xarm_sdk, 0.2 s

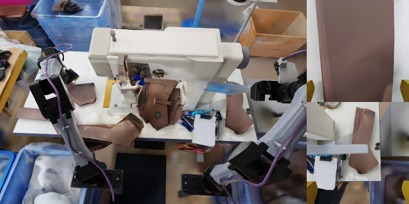R 276 -390 311, 49 1 -87, 2 -100 -1, 93. L 441 477 30, 16 18 -97, 82 -58 3, 92. Camera -94 7 864, 49 1 -87, 5 -100 2
right.set_servo_cartesian([276.2, -390.1, 311.4, -179.7, -29.1, 0.7])
right.set_gripper_position(850)
left.set_servo_cartesian([441.3, 476.6, 29.9, 178.4, -13.9, 55.0])
left.set_gripper_position(844)

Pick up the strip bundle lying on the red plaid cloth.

right.set_servo_cartesian([276.1, -390.1, 311.5, -179.6, -29.1, 0.7])
left.set_servo_cartesian([440.4, 477.1, 51.2, 178.5, -13.8, 55.0])
left.set_gripper_position(846)
